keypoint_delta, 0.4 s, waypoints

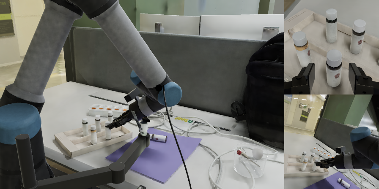R -115 483 1024, -78 56 27, 33 1 94, 42. Camera 566, 0 33 94, 100 0 0

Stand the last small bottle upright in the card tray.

R471425510585579467588578475
